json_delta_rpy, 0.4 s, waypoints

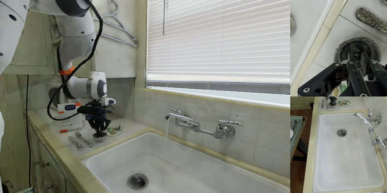R 377 399 214, 0 1 -100, -63 78 1, 14. Camera 130 -351 567, 59 79 -18, 80 -60 1

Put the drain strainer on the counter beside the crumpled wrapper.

{"arm": {"position": {"x": 0.3, "y": 4.6, "z": -6.3}, "rotation": {"roll": -0.4, "pitch": 0.2, "yaw": 0.2}, "grip": 0.01}}
